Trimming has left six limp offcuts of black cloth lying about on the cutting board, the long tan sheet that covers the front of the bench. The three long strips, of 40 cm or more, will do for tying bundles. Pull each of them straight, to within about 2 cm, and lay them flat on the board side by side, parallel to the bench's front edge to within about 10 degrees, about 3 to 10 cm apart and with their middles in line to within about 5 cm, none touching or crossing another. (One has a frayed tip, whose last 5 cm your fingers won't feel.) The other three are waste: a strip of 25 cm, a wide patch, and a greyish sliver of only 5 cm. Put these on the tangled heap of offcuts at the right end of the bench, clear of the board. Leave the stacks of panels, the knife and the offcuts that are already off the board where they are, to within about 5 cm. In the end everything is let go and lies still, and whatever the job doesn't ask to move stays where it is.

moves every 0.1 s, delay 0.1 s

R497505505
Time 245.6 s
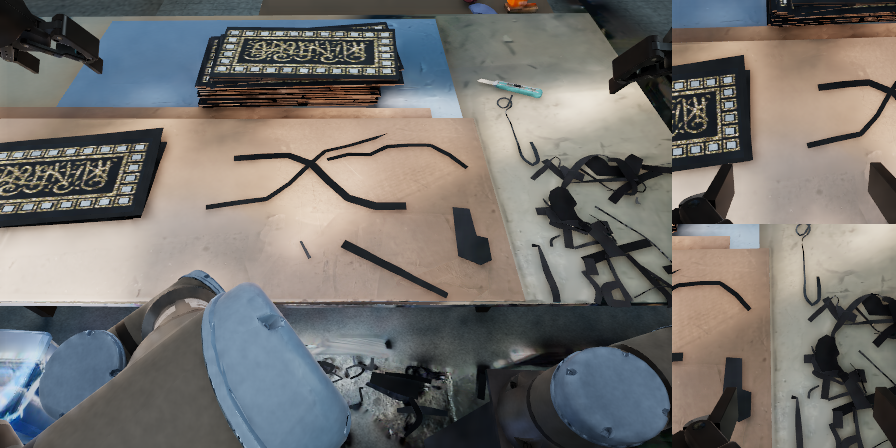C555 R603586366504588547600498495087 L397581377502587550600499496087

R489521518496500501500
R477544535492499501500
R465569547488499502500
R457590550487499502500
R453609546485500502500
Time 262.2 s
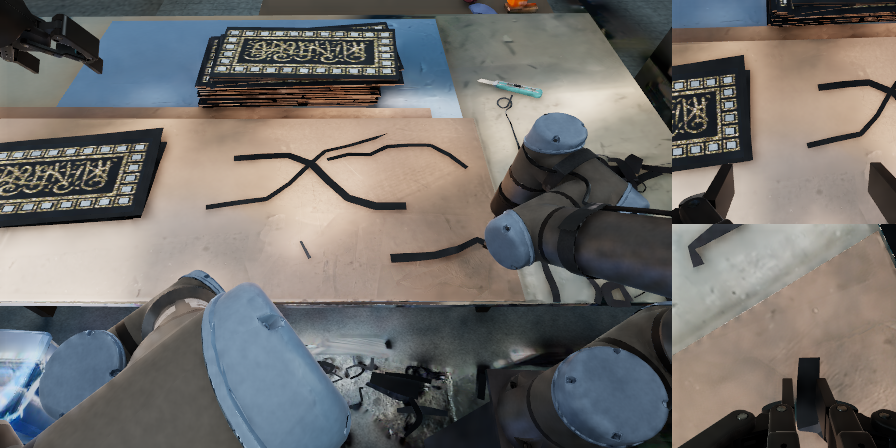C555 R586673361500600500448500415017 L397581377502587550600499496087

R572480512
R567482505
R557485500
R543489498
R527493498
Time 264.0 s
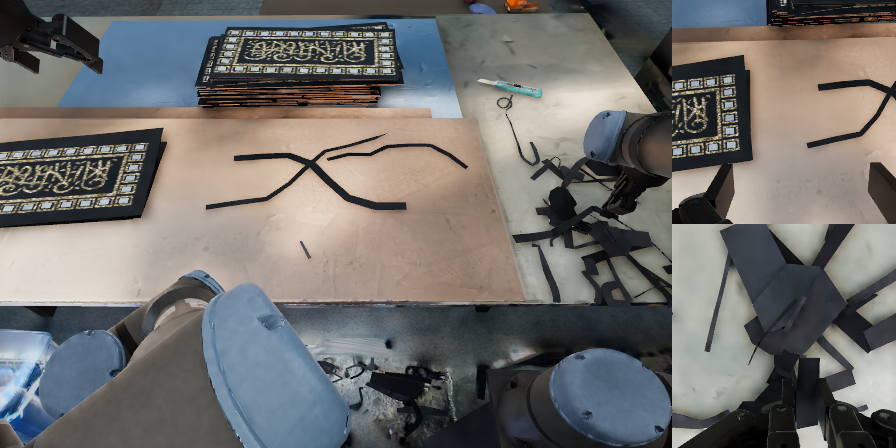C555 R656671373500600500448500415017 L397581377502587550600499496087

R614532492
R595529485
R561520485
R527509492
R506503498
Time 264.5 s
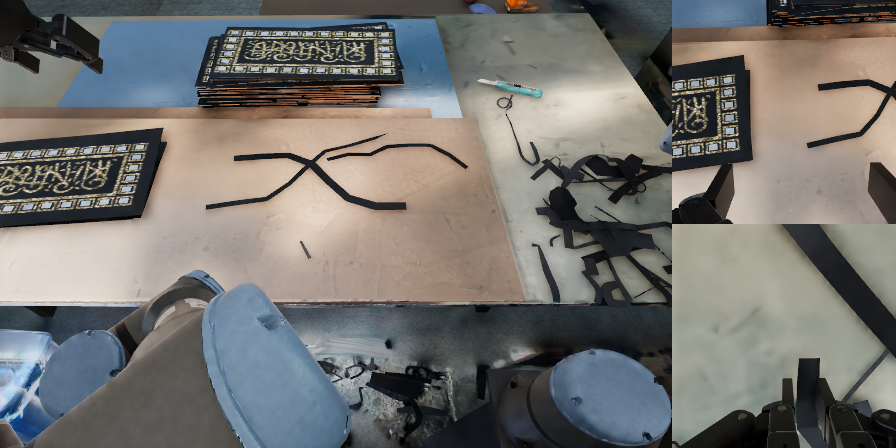C555 R688681368500600500448500415017 L397581377502587550600499496087

hold
hold
hold
hold
hold
R500500500500500500520
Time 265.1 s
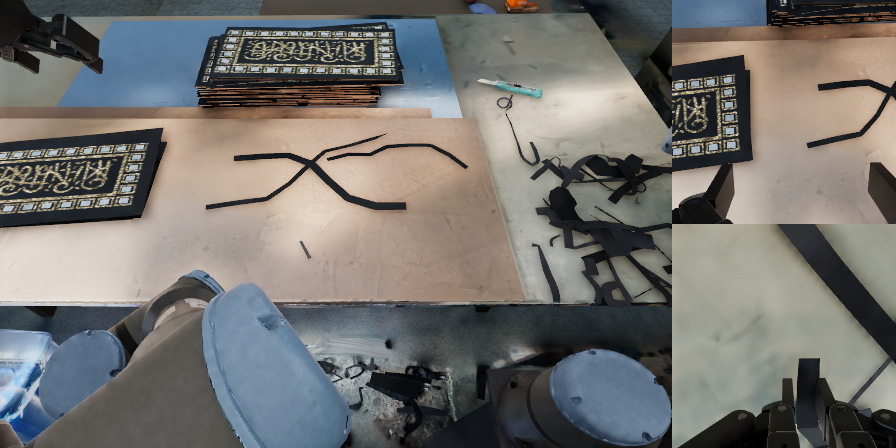C555 R688681369500600500448500415017 L397581377502587550600499496087

R500500500500500500520
R500497500500500500520
R500494500500500500512
R500488500500500500491
R501484500500500500491
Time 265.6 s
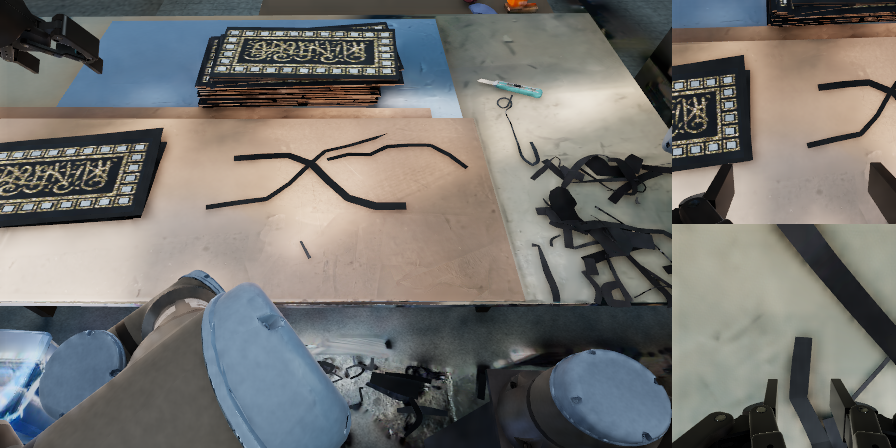C555 R688679368500600500448500415032 L397581377502587550600499496087

R501482500500500500491
R500482500
R500481500
R500481500
R500482501
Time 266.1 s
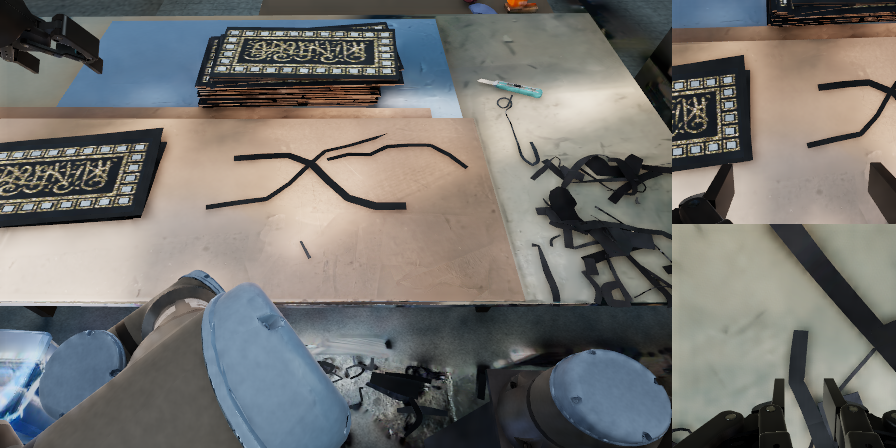C555 R688672368500600500448499415027 L397581377502587550600499496087

R500482500
R500485500
R500488500
R500493500
R501496500
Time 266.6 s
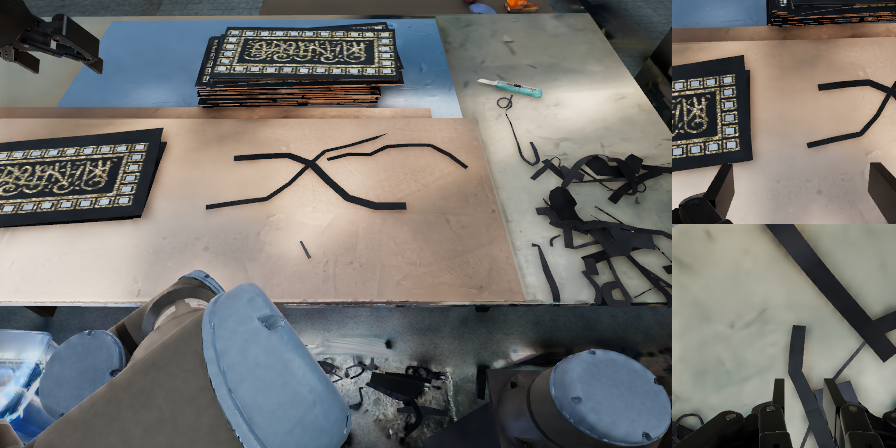C555 R688667369500600500448499415028 L397581377502587550600499496087

R500498500
R500498500
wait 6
R498500503
R490501511500496500500
R477503524500490500500
R463505537500484500500
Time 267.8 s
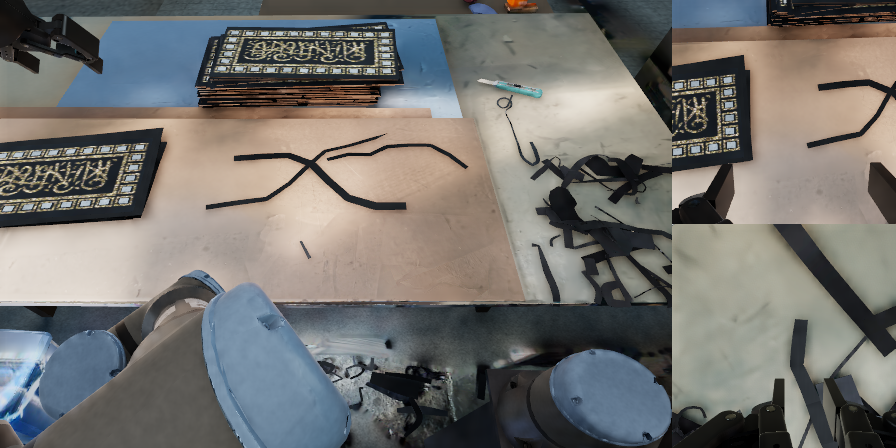C555 R683666374500600500454500411028 L397581377502587550600499496087

R449507546500479500500
R435509552500475500500
R421510556500470500500
R408511557500467500500
R395512555500464500500
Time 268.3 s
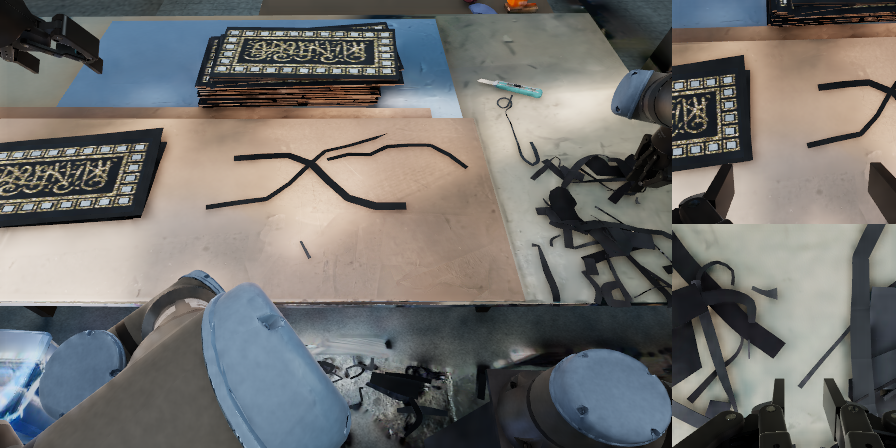C555 R649670399500600500497500400028 L397581377502587550600499496087

R383512549500462500500
R372513541500459500500
R364513531500458500500
R358514519499457500500
R356514505499456500500
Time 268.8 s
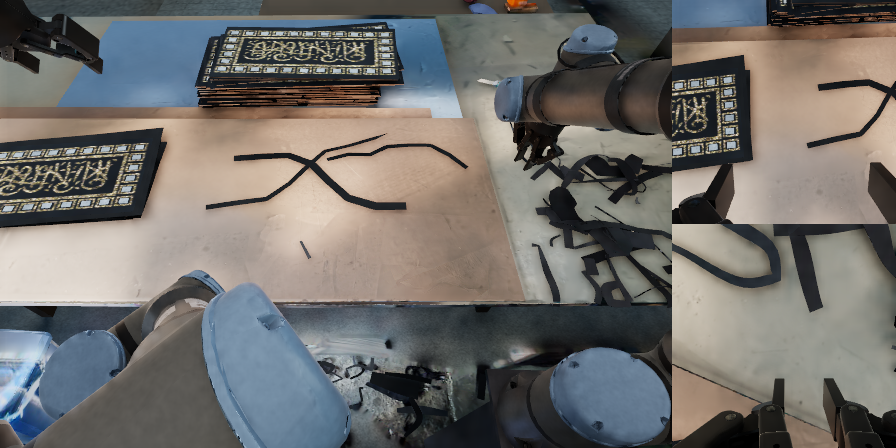C555 R588675415500600500559500420028 L397581377502587550600499496087

R355514491500455500500
R358514477500456500500
R363513465500457500500
R372513454500458499500
R381512445500459500500
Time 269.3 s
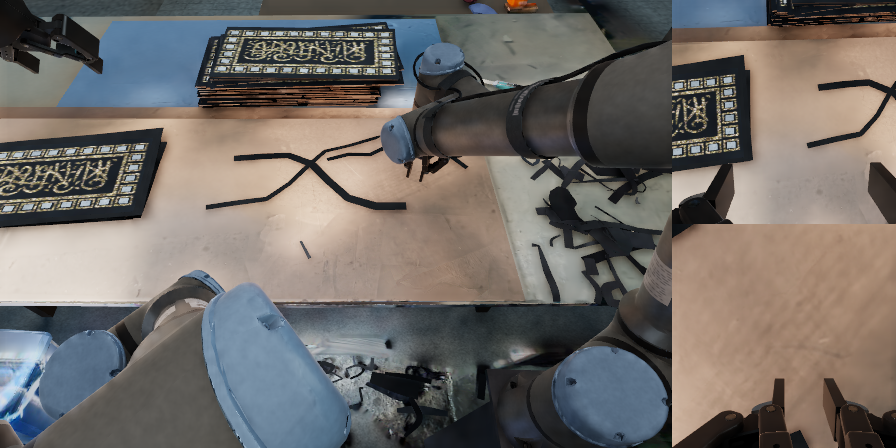C555 R525680402500600500597500477028 L397581377502587550600499496087

R393512439500462500500
R406511436500465500500
R419510436500468499500
R432509439500472499500
R445508445500476500500
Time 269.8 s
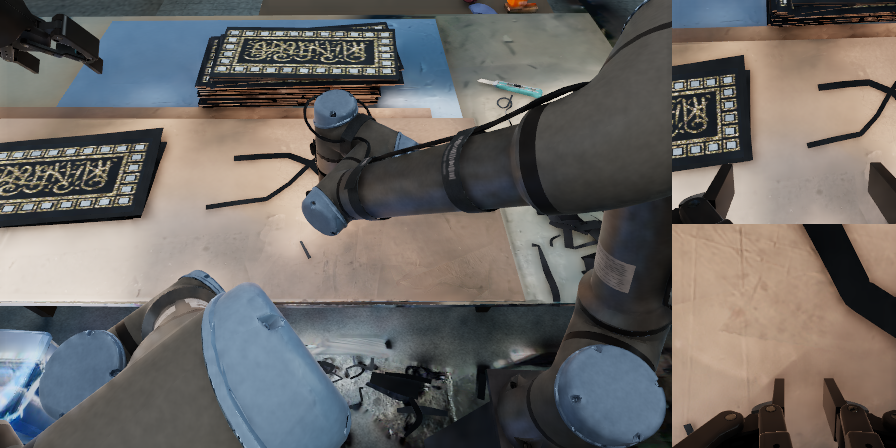C555 R485684374500600500596500529028 L397581377502587550600499496087

R458507454500481500500
R471506465500486500500
R483504479500491500500
R493502491500496500500
R499502498
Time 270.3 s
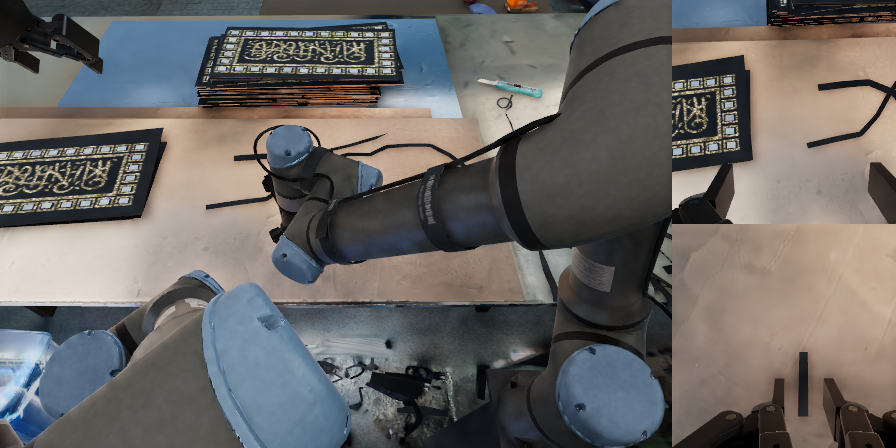C555 R474685363500600500589500545028 L397581377502587550600499496087

R500502499
hold
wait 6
R500501501
R501502501
R501502501
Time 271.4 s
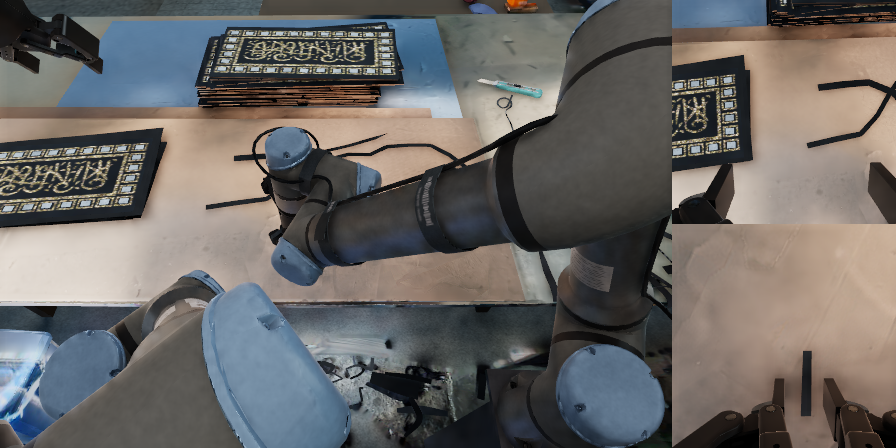C555 R474686362500600500589500545028 L397581377502587550600499496087

R501502501
R501503501
R502504501
R502503501
R502503501
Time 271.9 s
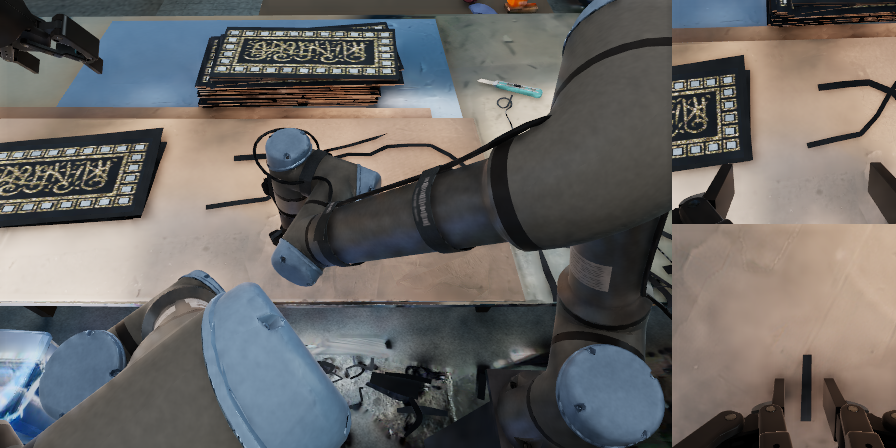C555 R474687363500600500589500545028 L397581377502587550600499496087

R501503500
R501503500
R501502500
hold
hold
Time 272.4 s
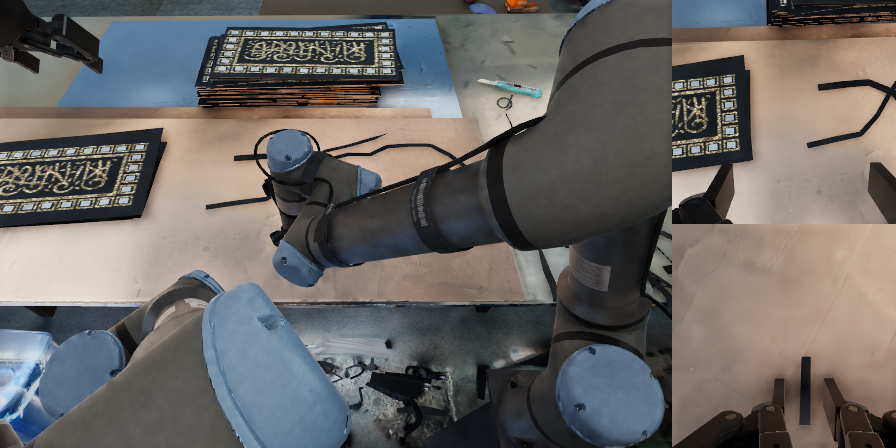C555 R474688363500600500589500545028 L397581377502587550600499496087

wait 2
R501501500500500500473
R501501500500500500473
R501501500500500500473
R500500500500500500488
R500500500500500500495
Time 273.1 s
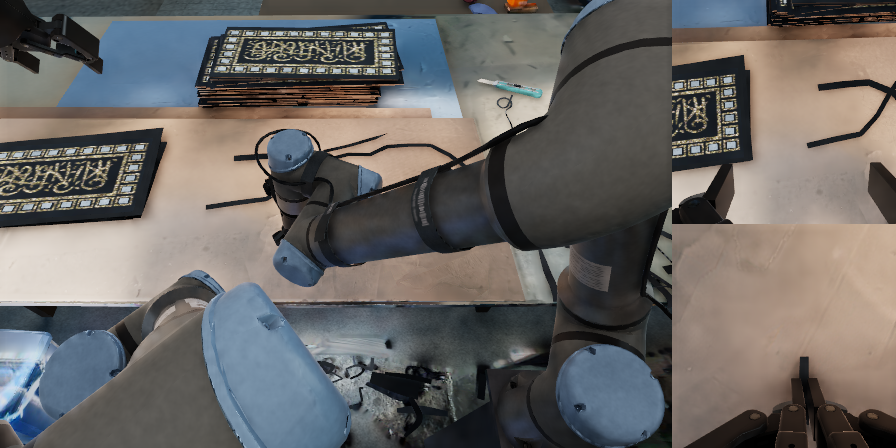C555 R475688363500600500589500545005 L397581377502587550600499496087

R501500500500500500495
R501500500500500500495
R500499500
R500496499
R500495499
R500495500
R499497500
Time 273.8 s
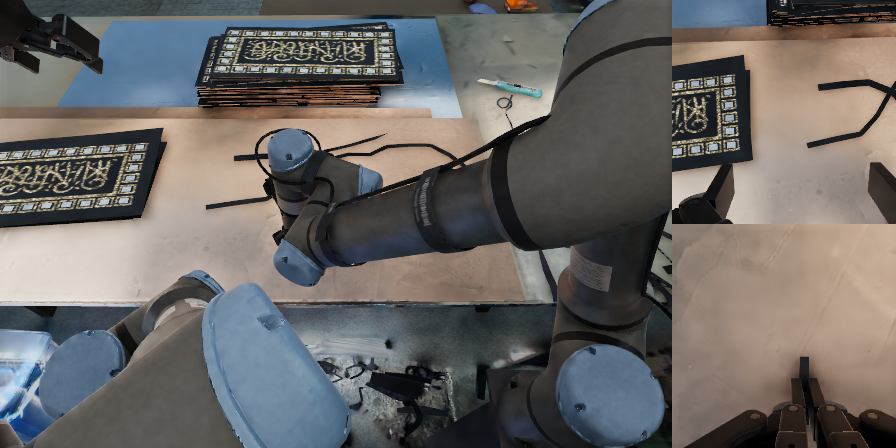C555 R475687363500600500589500545005 L397581377502587550600499496087

R499498500
R498498500
R499498500
R499498500
hold
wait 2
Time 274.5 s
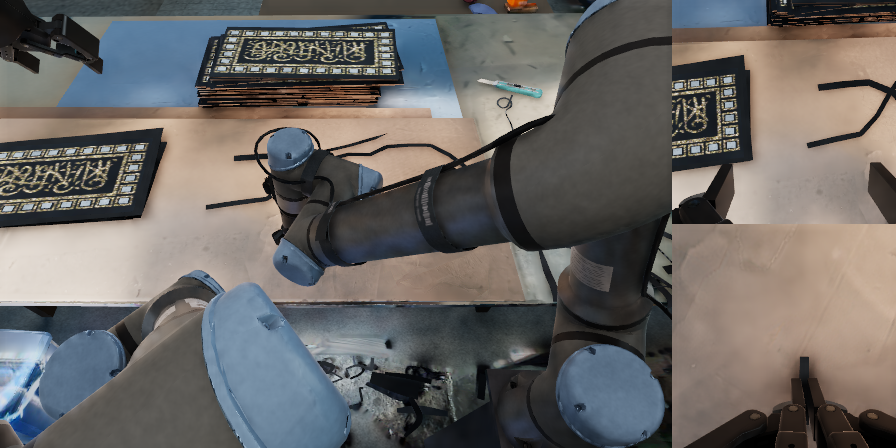C555 R475686363500600500589500545005 L397581377502587550600499496087

R504499504499502500495
R517497514499507500495
R537494529500515500495
R559491541500523500495
R579489549500530500495
R596488550500535500495
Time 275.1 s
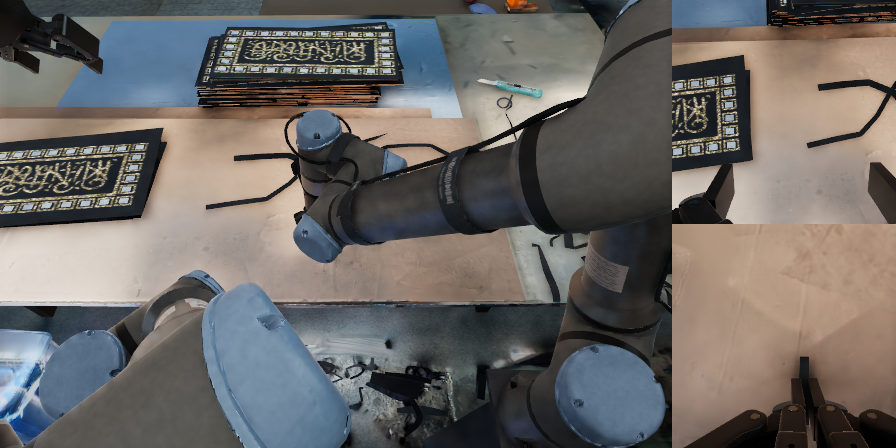C555 R499683378500600500599500514005 L397581377502587550600499496087

R611487547500539500495
R622487539500543500495
R629486528500545500495
R631487515500546500495
R631488502500546500495
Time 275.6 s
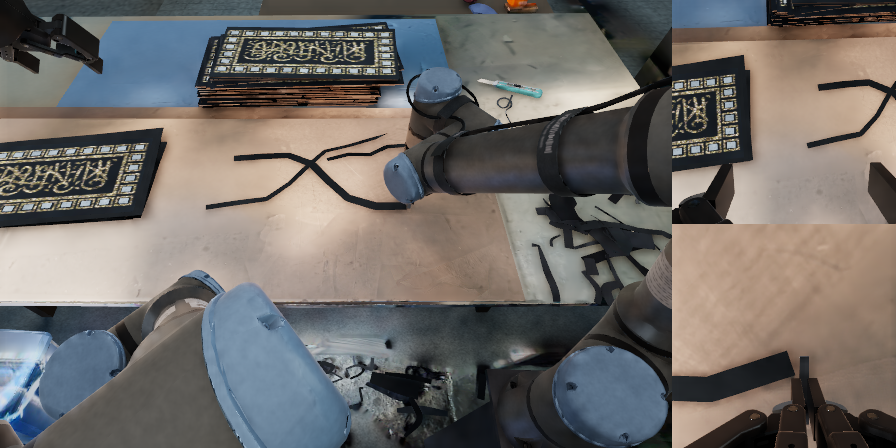C555 R556677392500600500585500447005 L397581377502587550600499496087

R624490489500545500495
R613492478500542500495
R600493472499538500495
R585495469499534500495
R567496470500528500495
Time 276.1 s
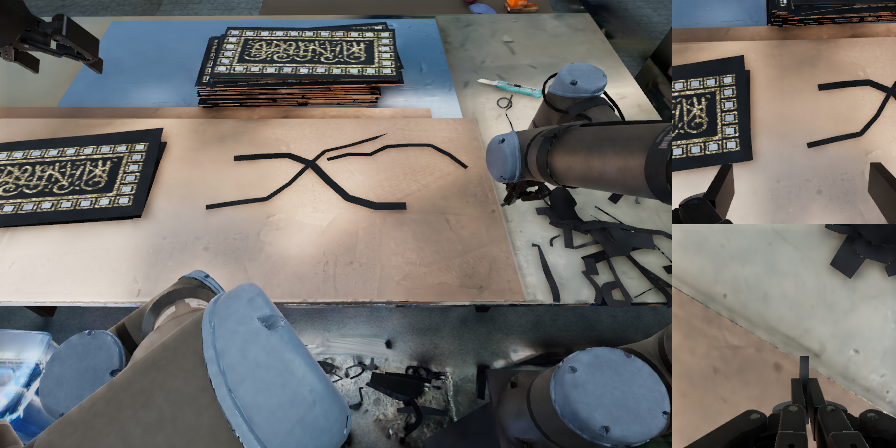C555 R603673381500600500538500407005 L397581377502587550600499496087

R548498474500521500495
R529499484500513500495
R512500493500506500495
R503500498
hold
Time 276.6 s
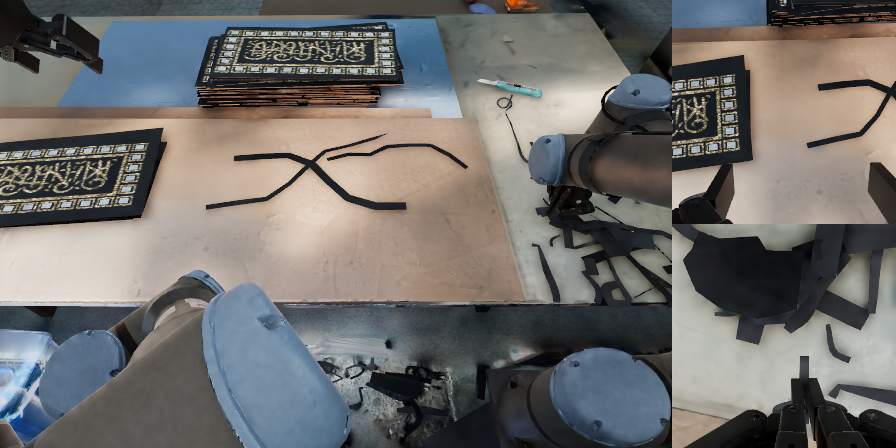C555 R613673375500600500522500403005 L397581377502587550600499496087

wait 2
R511503499500504500495
R539510495500516500495
R573518487500530500495
R594523478500539500495
R591523471500538500495
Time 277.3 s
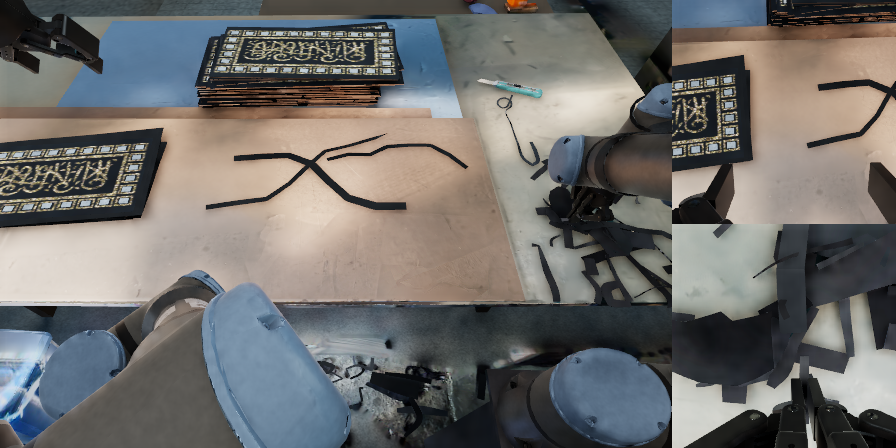C555 R639679369500600500485500401005 L397581377502587550600499496087

R565518475500527500495
R530509487500512500495
R507503497
hold
hold
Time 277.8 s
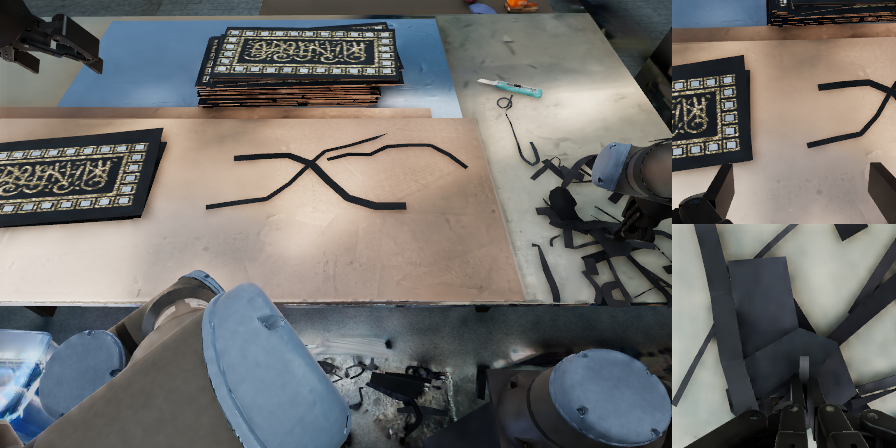C555 R651682364500600500469500405005 L397581377502587550600499496087

hold
R500500501500500500531
R500500501500500500531
R500497500500500500531
R500495500500500500519
R500489500500500500507
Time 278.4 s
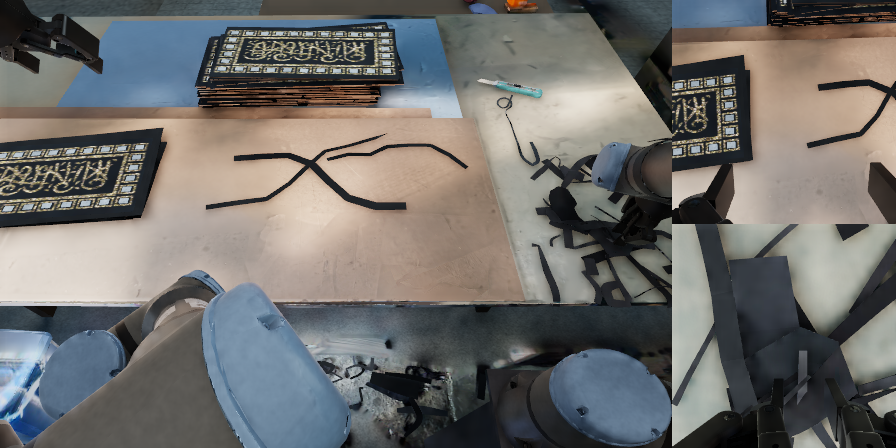C555 R651681364500600500469500405036 L397581377502587550600499496087

R501485501
R501482501
R500482500
R500487500
R500493500
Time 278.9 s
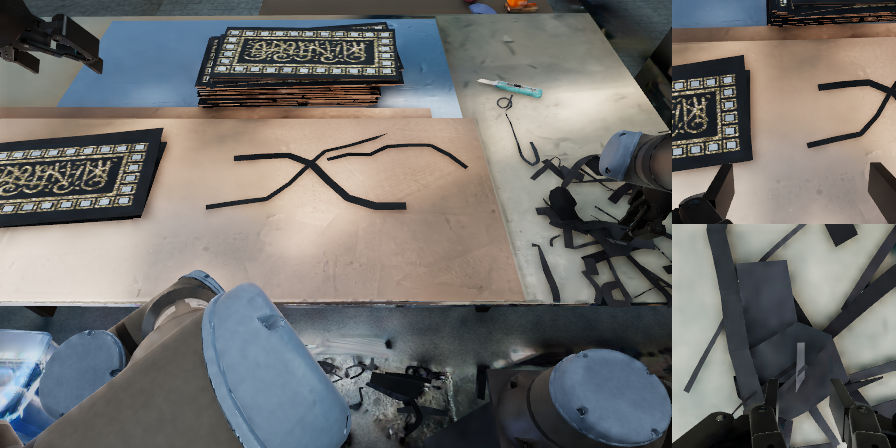C555 R651675364500600500469500405036 L397581377502587550600499496087

R501498501
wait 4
R496499504
R484501514500499500500
R466503530500497500500
R447506543500495500500
R429507552500494500500
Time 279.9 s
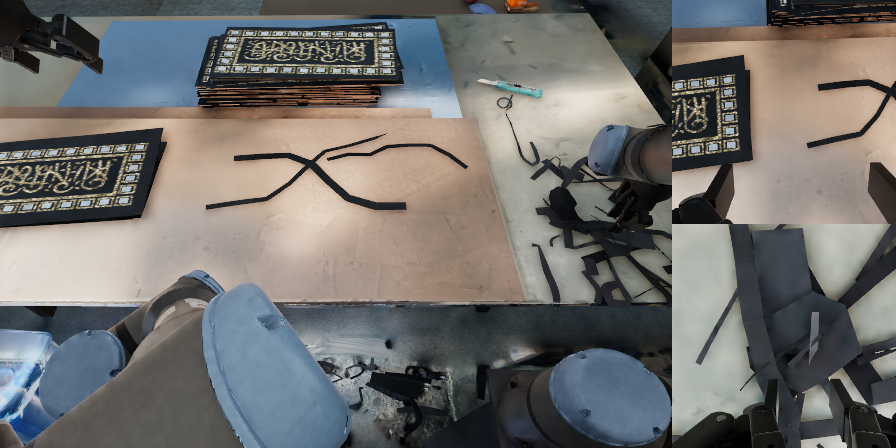C555 R637676376500600500473500404036 L397581377502587550600499496087

R411508554500493500500
R395510552500492500500
R382511545500491500500
R375512535500491500500
R371512522500491500500
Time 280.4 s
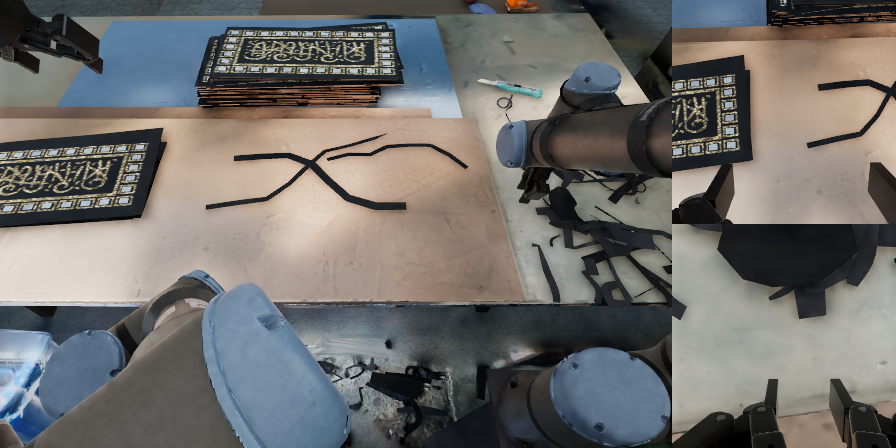C555 R586680397500600500486500401036 L397581377502587550600499496087

R373512509500491500500
R380512497500492500500
R393511489500493500500
R410509484500494500500
R432507485500495500500
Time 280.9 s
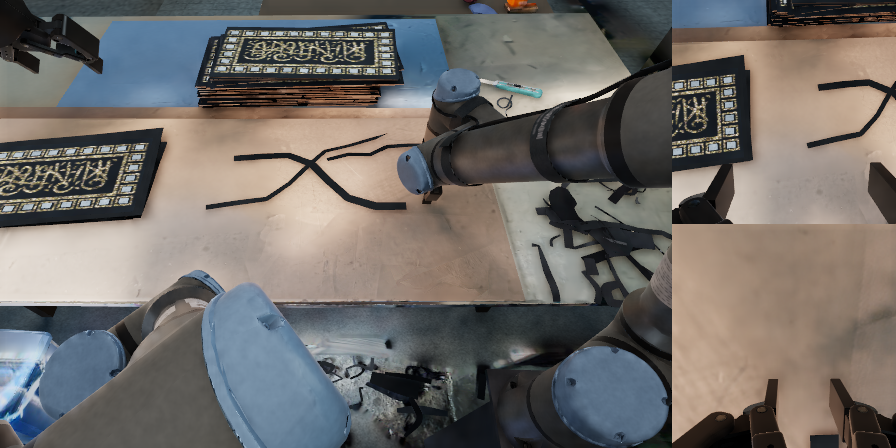C555 R540684396500600500497500400036 L397581377502587550600499496087

R459505489500497500500
R482503495
R496501498
hold
hold
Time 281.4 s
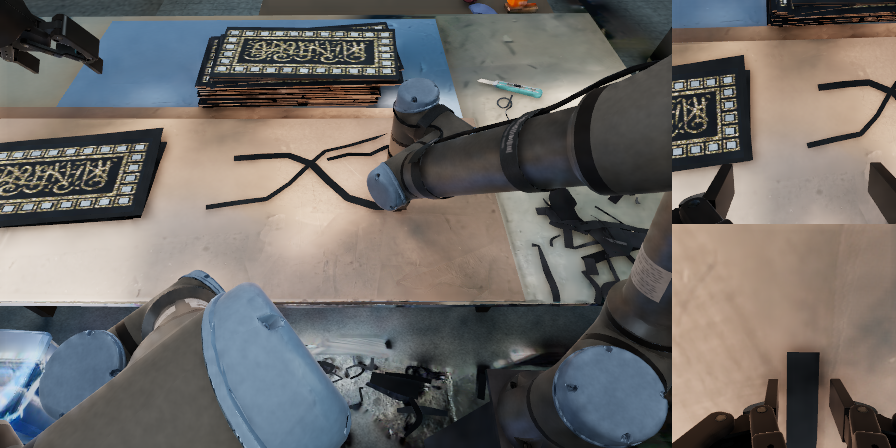C555 R529685393500600500500500400036 L397581377503587550600499496087

hold
L500500501
L499502503499498499500
L498504506499496497500
L496506510498494495500
L495508514497493494500
L495511518496491493500
L495514520495489493500
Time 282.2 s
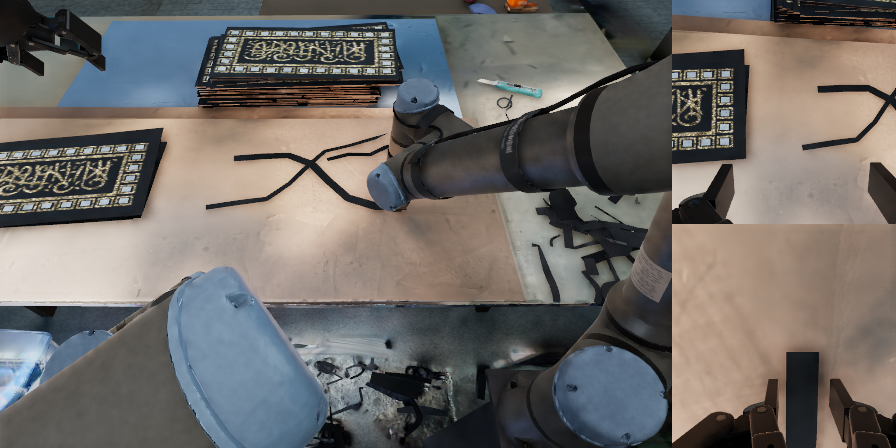C555 R529685393500600500500500400036 L395585383505589546599491508087

L495517523495487492500
L495520526494486491500
L496523529494484490500
L498527531493483490500
L500530533492482491500
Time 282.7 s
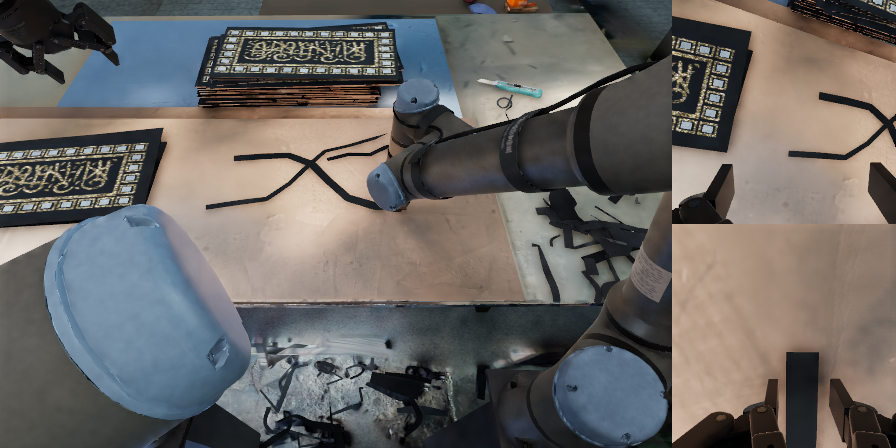C555 R529685393500600500500500400036 L394595394508592539593479530087

L502534534492481491500
L504537536491480492500
L506541536491480492500
L509543537490479493500
L512546536491479493500
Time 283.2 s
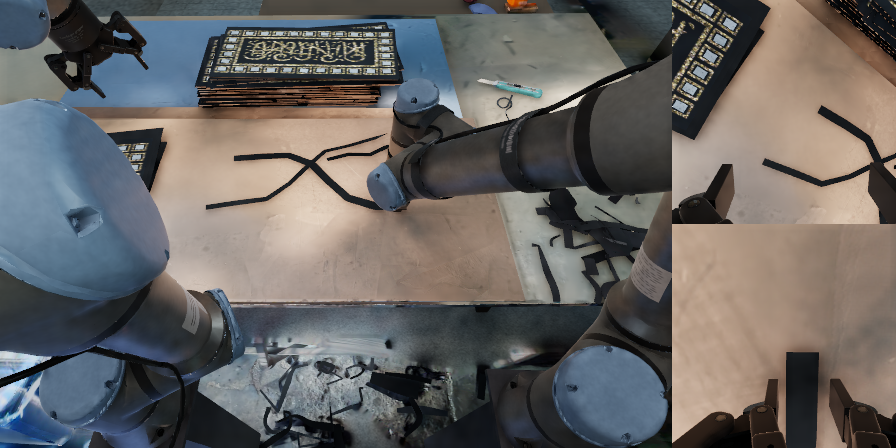C555 R529685393500600500500500400036 L396612410509596528575475561087

L516549535491478494500
L518552533491478495500
L520553531491478497500
L522554528491479498500
L524555525491479498500
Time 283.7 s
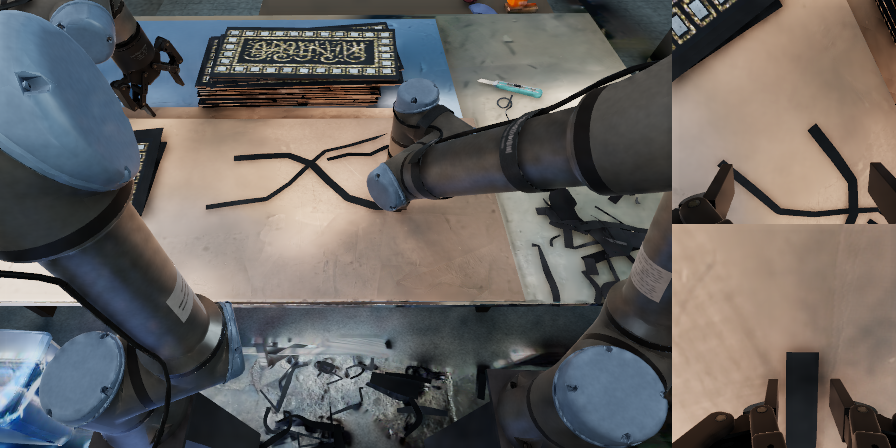C555 R529685393500600500500500400036 L405636425508598517547481586087

L525555523492480499500
L526555520493480500500
L526553517493481501500
L526551514494482501500
L524548511495484501500
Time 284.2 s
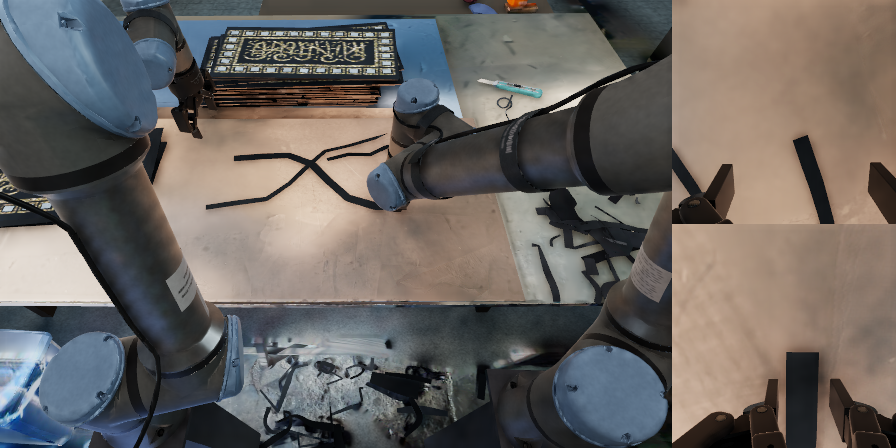C555 R529685393500600500500500400036 L418663434504600506515493599087

L523545508495485501500
L521541506496487502500
L519536505496488502500
L516531503497490502500
L512525502498492501500
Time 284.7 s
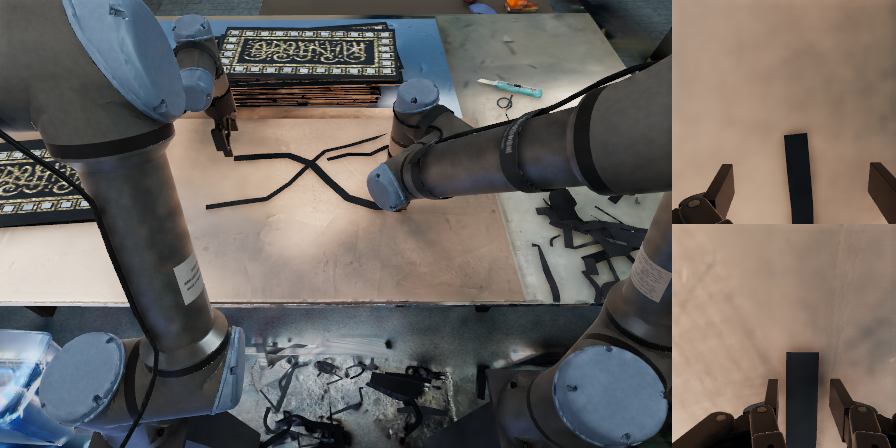C555 R529685393500600500500500400036 L427680436501600501496499600087

L509518501499495501500
L506511500499497501500
L503506499
hold
hold
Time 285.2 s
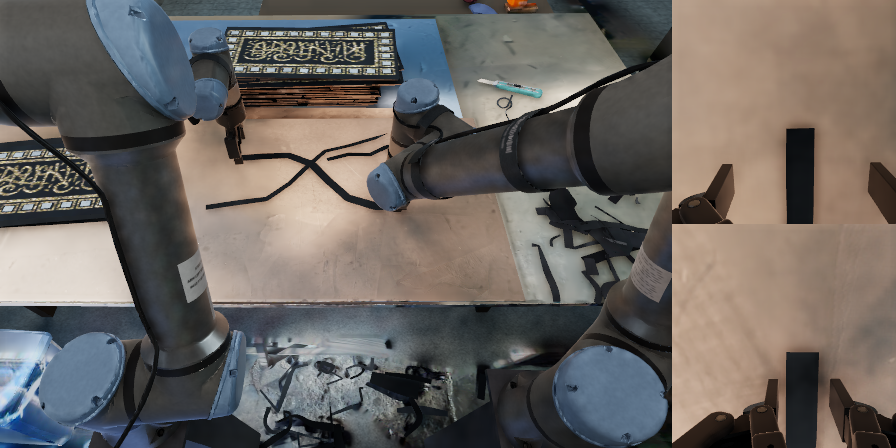C555 R529685393500600500500500400036 L429684436500600500492500600087

hold
hold
R500501500 L500502500500500500460
L500503500500500500460
R500502500 L501503501500500500460
L501503500500500500467
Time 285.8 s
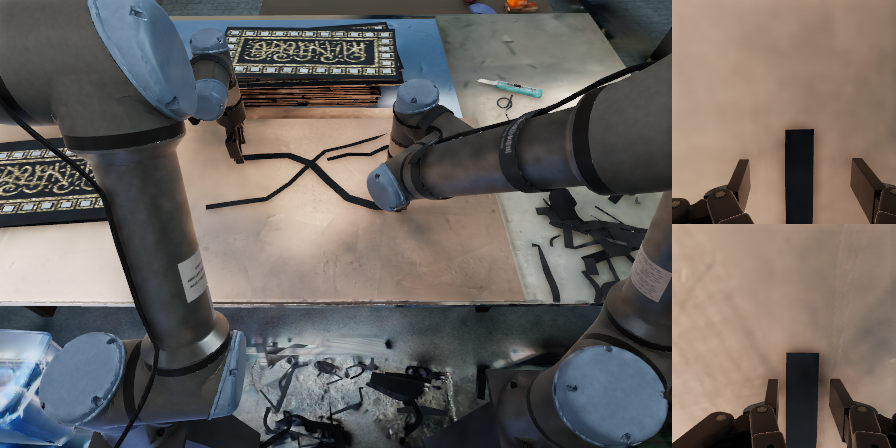C555 R529686393500600500500500400036 L429685436500600500492500600049

R500502500 L501503500500500500484
R500502501 L500503500500500500491
R500502500 L500504500
R500502500 L501504500
L501503500
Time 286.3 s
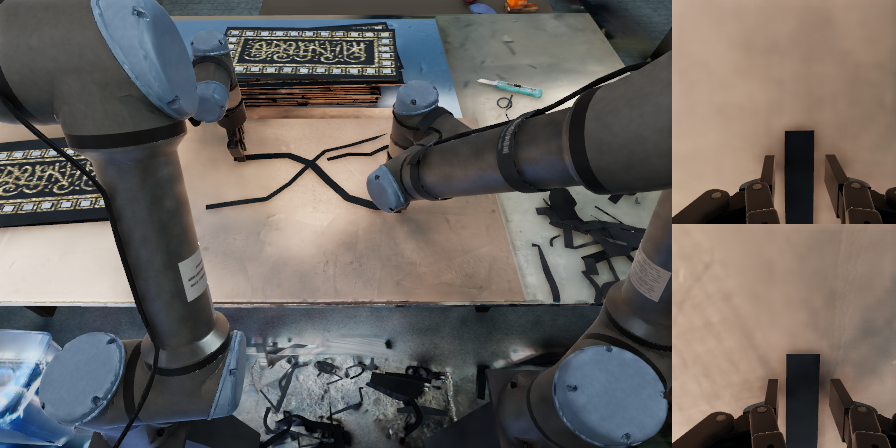C555 R530687393500600500500500400036 L429686436500600499492501600036

L501502500
R500502500 L500503500
R500503500 L500503500
R500503500 L500504499
R500502500 L500503499
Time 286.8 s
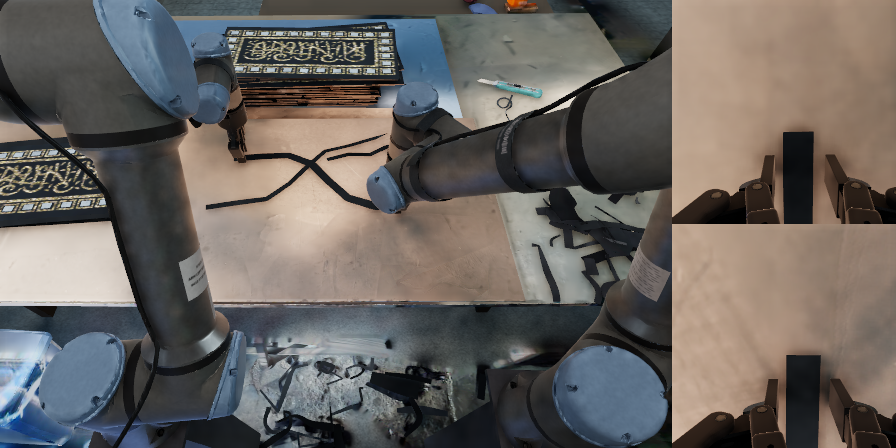C555 R529687393500600500500500400036 L429687437500600500492500600036

L500503499
hold
hold
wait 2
R500501500500501500464 L500500499500500500464
R500501500500501500464 L500500500500500500464
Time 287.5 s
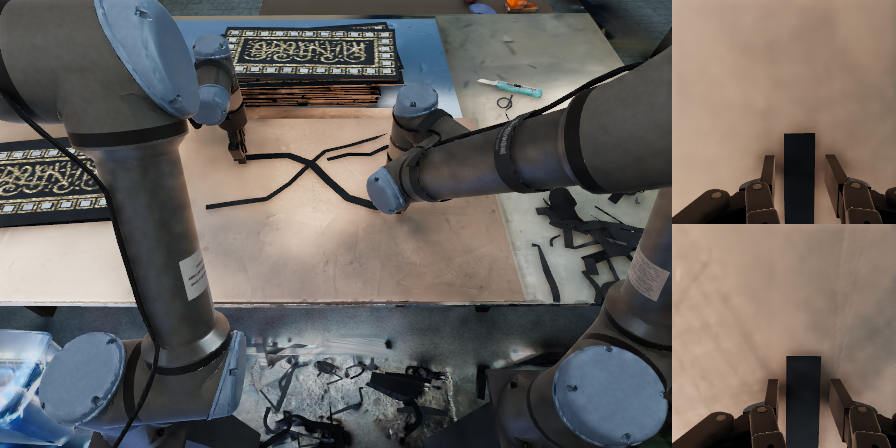C555 R529688393500600500499500400028 L429688436500600500492500600027

R500500500500500500464 L500500500500500500466
R501500500500500500480 L500499501501500500481
R501500500500500500480 L500499500501500500481
R501500500500500500480 L500500500500500500481
hold
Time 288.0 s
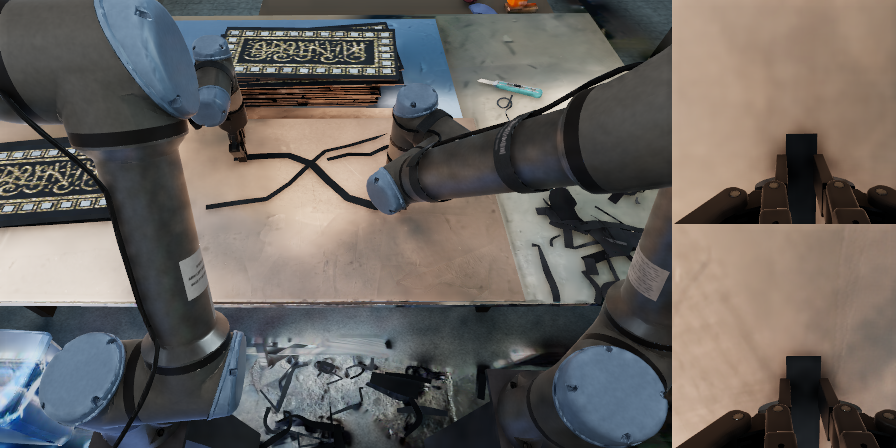C555 R529688393500600500500500400020 L429688436500600500492500600019

hold
hold
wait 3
R501494500 L500494499
R501488500 L500488499
R503484499500504500490 L500485498500504500490
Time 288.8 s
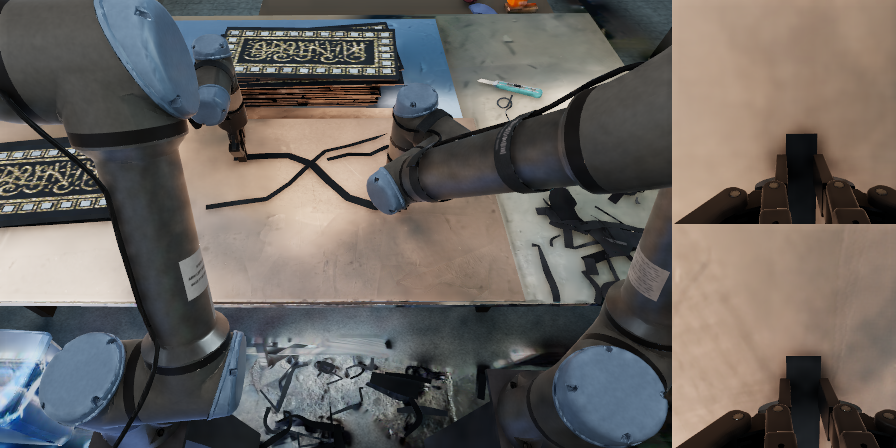C555 R530686393500600500499500400020 L429686436500600499492501600019

R505485499500507500490 L499485498501508500490
R508488498500513500490 L498487496501515500490
R509490497500516500490 L498489494500519500490
R511491496500518501490 L498491493500522500490
R513492495500518501490 L499491491500522500490
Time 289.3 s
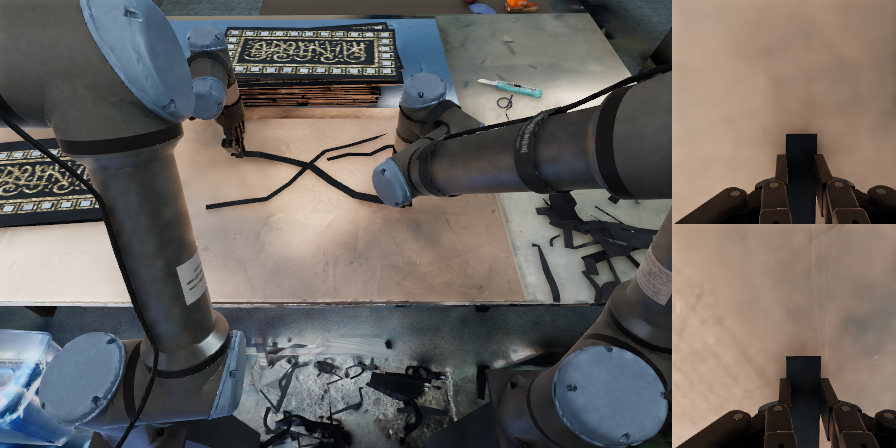C555 R534681391500600500478500402020 L429681433500600500519500598019

R514493494500515500490 L500492489500519500490
R513494494500512500490 L501493488500515500490
R511496495500505500490 L503496486500506500490
R509497496500501500490 L504497486
R507498497501497500490 L506497486501497500490
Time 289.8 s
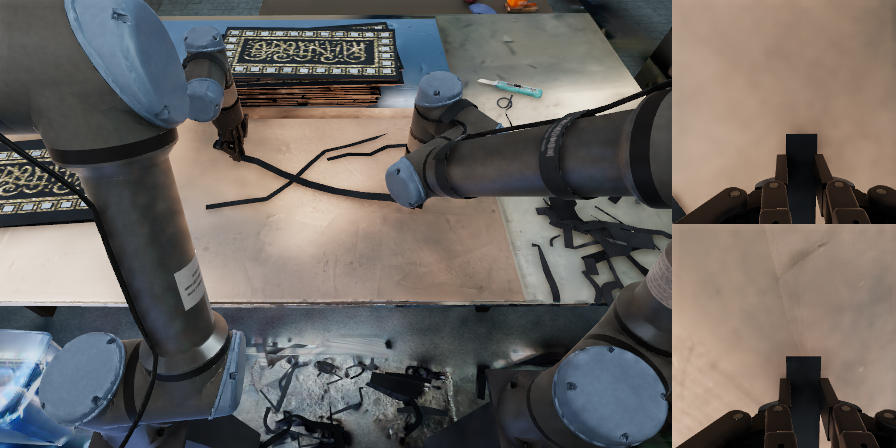C555 R539680389501600499467500406020 L430680427500600499533501594019

R508498497 L506497486501497500490
R508498497501497501490 L506497485501496500490
R508498497 L506498486
R508499496500497501490 L507498486500497500490
R508499496500498500490 L507499486
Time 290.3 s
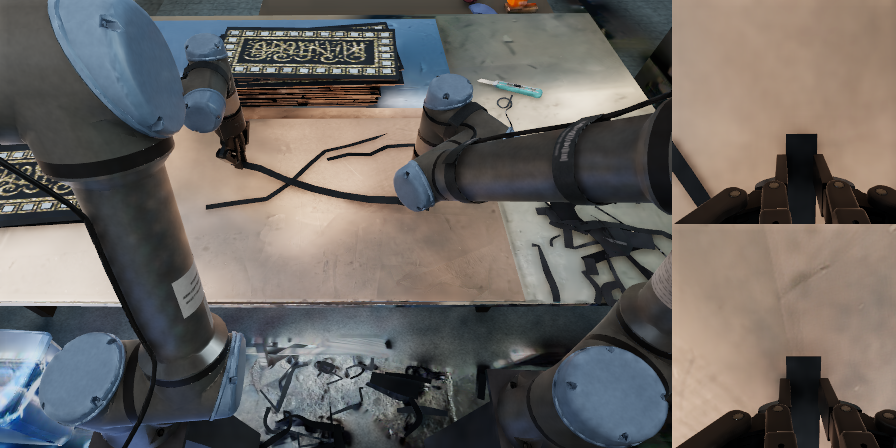C555 R543680387500600500471500404020 L432680420500600500529500596019

R508499496500497500490 L507499485500497500490
R508498497500497500490 L507499485501497500490
R508499497 L507498486501497500490
R508499497500498500490 L507498486500497500490
R508499496500498500490 L506498486
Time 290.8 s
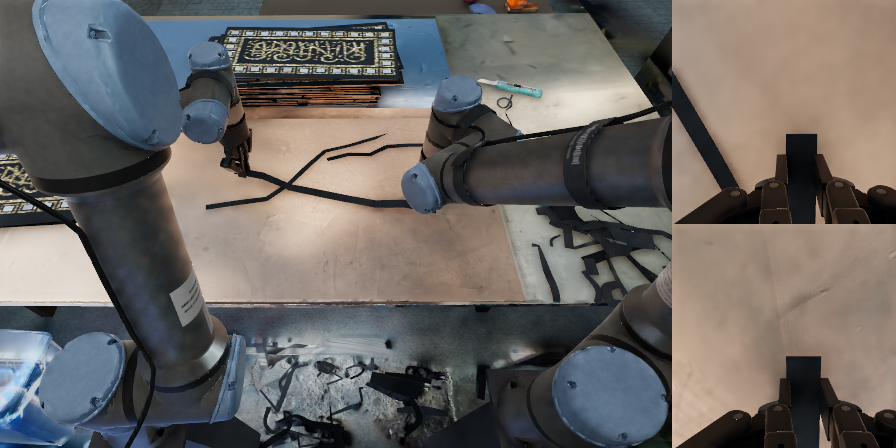C555 R546680385501600500475500403020 L435680414500600500525500597019

R508498497501497501490 L507499485500497500490
R508498497501497501490 L506499485
R508499497 L507499486501497500490
R508499496500498500490 L506498486500497500490
R508499496500498500490 L507498486500497500490
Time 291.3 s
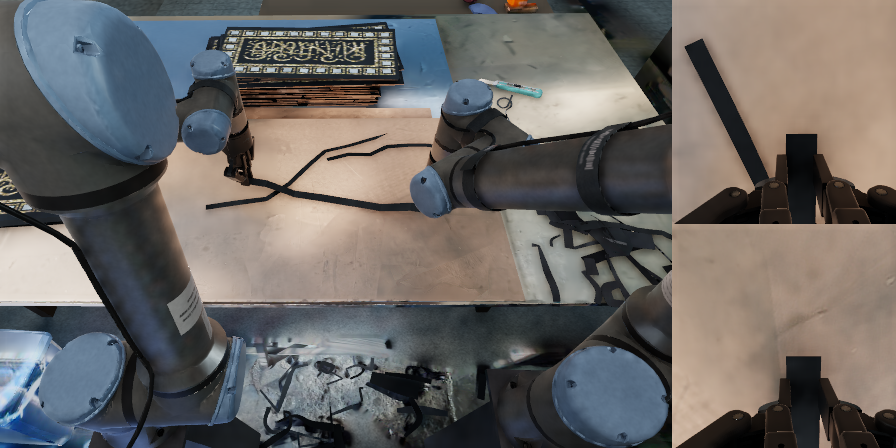C555 R550680383500600500479500402020 L437680407500600500520500598019

R508499497500497500490 L507498485500497500490
R508499497500497500490 L507499485
R508499497 L506499486501497500490
R508499496500498500490 L506499486
R509499496500498500490 L507499486500497500490
